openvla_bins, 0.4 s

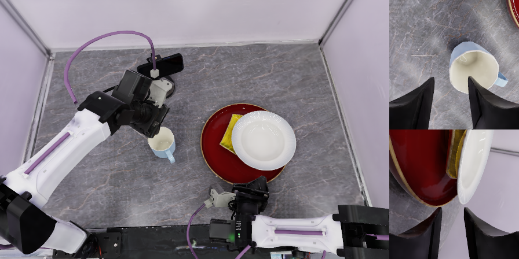R 194 161 766, 16 -62 77, 11 -76 -64, 30. L -132 -13 764, 27 1 96, 81 53 -24, 45. Camera 848, -1 -39 -92

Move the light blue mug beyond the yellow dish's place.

128 128 128 128 128 129 93 128 128 128 128 128 128 137
